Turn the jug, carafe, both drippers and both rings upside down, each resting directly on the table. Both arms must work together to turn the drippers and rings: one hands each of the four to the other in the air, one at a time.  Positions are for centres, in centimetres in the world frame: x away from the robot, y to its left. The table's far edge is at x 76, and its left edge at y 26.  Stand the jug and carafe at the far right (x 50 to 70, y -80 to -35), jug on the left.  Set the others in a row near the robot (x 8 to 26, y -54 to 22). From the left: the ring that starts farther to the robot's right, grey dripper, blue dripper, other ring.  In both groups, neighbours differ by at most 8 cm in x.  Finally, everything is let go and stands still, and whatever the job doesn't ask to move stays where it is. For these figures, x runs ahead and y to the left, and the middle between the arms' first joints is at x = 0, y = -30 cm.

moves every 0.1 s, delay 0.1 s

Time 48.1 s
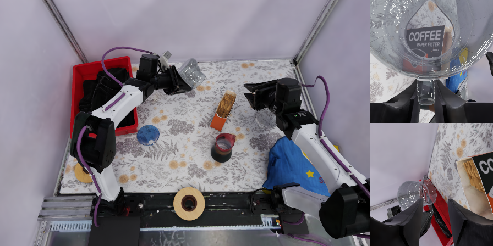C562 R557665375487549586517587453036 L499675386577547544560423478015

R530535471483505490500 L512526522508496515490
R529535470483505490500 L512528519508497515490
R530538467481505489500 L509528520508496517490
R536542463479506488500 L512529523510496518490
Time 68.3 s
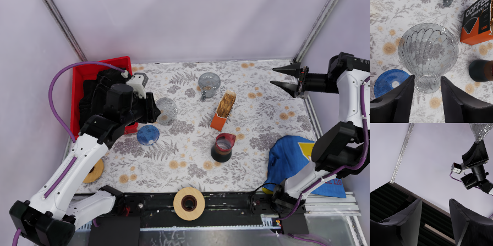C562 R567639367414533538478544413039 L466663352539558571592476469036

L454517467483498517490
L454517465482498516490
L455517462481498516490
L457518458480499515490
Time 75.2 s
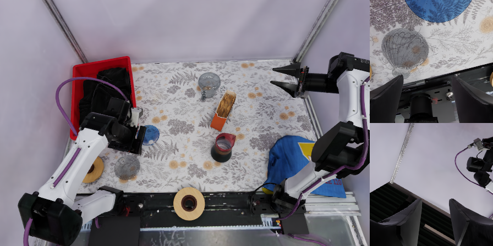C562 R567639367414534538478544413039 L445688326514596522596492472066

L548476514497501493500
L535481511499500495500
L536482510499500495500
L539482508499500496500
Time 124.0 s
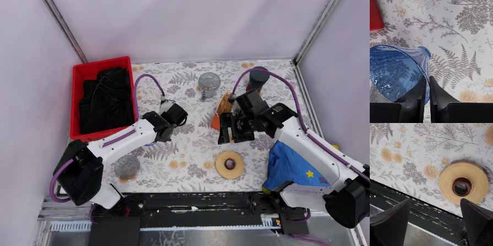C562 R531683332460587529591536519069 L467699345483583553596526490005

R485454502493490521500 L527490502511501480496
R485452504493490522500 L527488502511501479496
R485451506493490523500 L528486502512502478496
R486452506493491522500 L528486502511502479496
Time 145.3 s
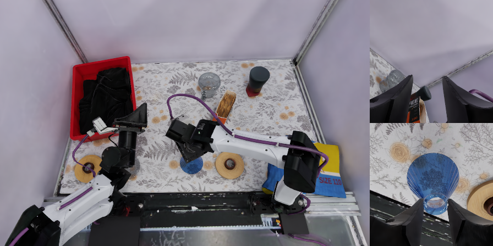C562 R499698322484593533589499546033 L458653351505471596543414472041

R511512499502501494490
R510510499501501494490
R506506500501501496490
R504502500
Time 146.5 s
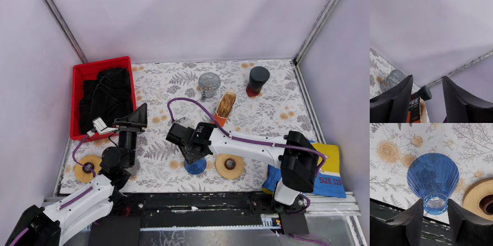C562 R502702322490593535589493545033 L458654351505471596543414472041

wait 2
R499498500
R499503500
R499506500
R499507500
R497508501
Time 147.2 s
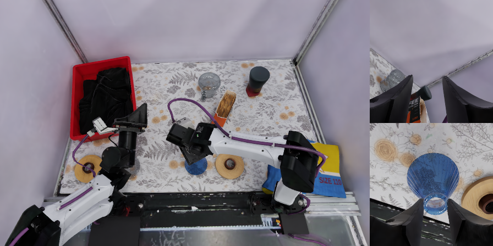C562 R502702322491593534589492545033 L458654351505471596543414472041

R495508502
R494510502
R494509502
R494509502
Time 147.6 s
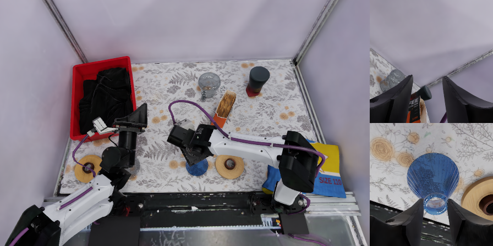C562 R503705321492594534589492545033 L458654351506471596543414472041

R493508502
R494507502
R495506502
R494505502
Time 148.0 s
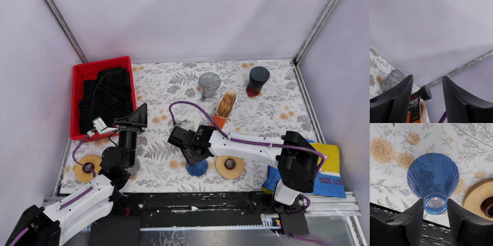C562 R503706321491594534589492545033 L458654351506471596543414472041

R495505502
R495504502
R495504501
R496504501
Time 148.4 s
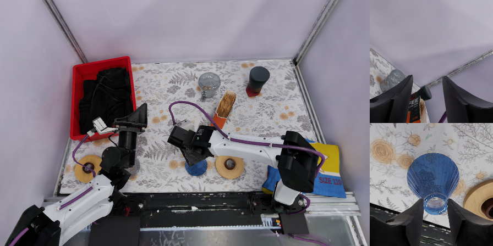C562 R503706321490593535589493545033 L458654351506471596543414472041

R497504501
R498503500
hold
hold
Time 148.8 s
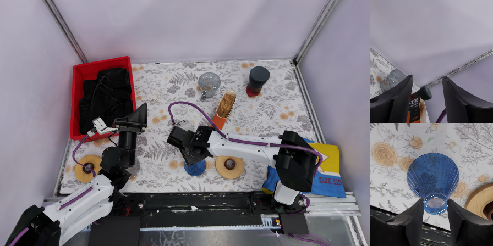C562 R502707322490593535589493545033 L458654351506471596543414472041

hold
hold
R501499499499500500533
R501499499500500500533
R501499499500500500531
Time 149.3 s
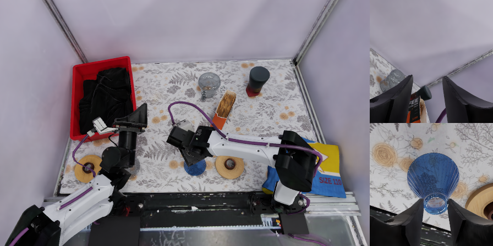C562 R502707322490593535589493545048 L458654351506471596543414472041

hold
R500496499
R500492499
R500480499
R499468499
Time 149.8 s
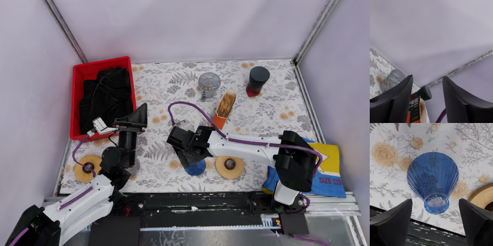C562 R502707322490593535589493545065 L458654351506471596543414472041

R498451500500501501500
R498441500500502501500
R502441498
R507445496
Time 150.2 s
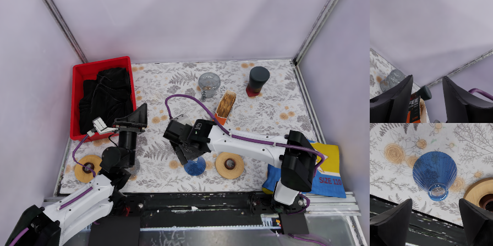C562 R500698323489593535589494544065 L458654351506471596543414472041

R510459495499500498500
R510470494499499497500
R509482495
R507486496
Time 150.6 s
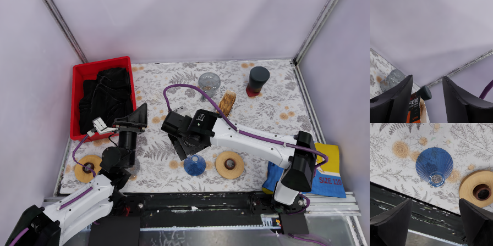C562 R500685322489593535590494544065 L458654351506471596543414472041

R504489498
R503490499
R501490499
R500490500
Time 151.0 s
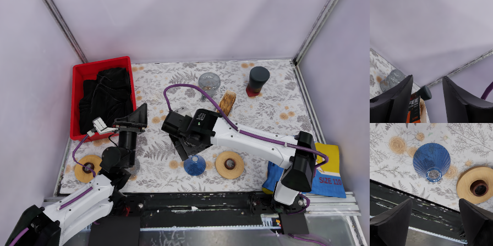C562 R501685322491594534589493544065 L458654351506471596543414472041

R500491500
R501494500
R501496500
R501497500
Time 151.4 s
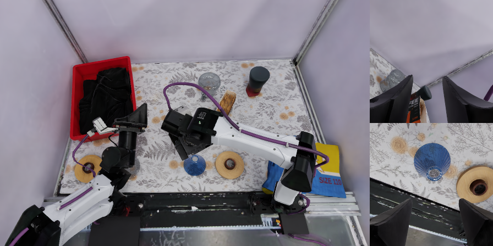C562 R501683322490593534589493544065 L458654351506471596543414472041

R500497500
R500498500
R500498500
R500498501
hold
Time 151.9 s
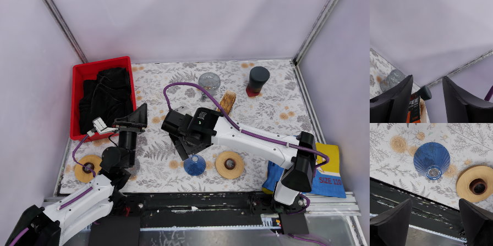C562 R501683321491594534589493544065 L458654351506471596543414472041

hold
hold
hold
hold
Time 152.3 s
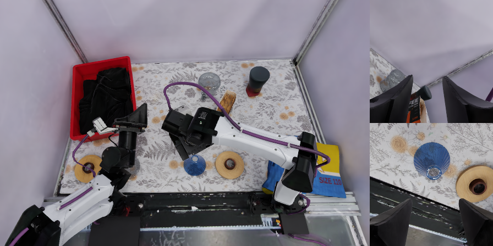C562 R501682321490593534589493545065 L458654351506471596543414472041

hold
hold
hold
hold
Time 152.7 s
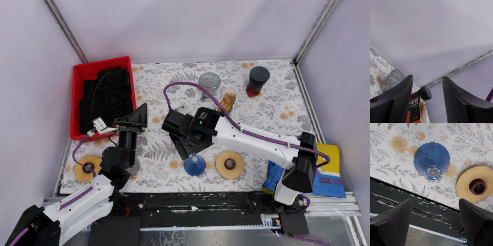C562 R501682321490593534589493545065 L458654351506471596543414472041

hold
hold
hold
hold
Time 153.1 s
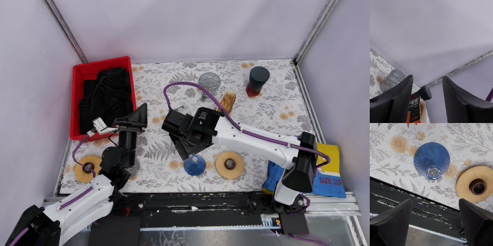C562 R501682321490593534589493545065 L458654351506471596543414472041

hold
hold
hold
hold
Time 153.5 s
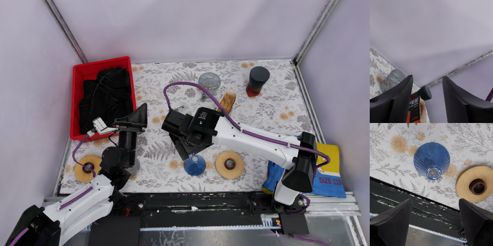C562 R501682321490593534589493545065 L458654351506471596543414472041

done
